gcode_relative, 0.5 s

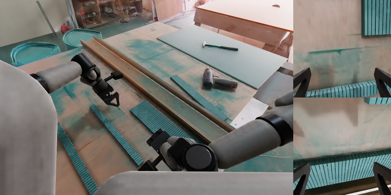R 289 -13 69, 29 -3 -96, 70 68 20, 90. L 540 222 76, 7 -36 -93, -76 -62 18, 90. Base. Camera 66 58 585, 70 0 -72, 1 -100 1

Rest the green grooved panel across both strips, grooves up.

T1 G91 G1 X3.0 Y-58.2 Z0.7 A0.4 B0.0 C-0.5 S89.3
T2 G91 G1 X2.2 Y-58.8 Z2.5 A-0.9 B-1.0 C-0.7 S90.0
M100 (base) 0.1 0.0 -0.1
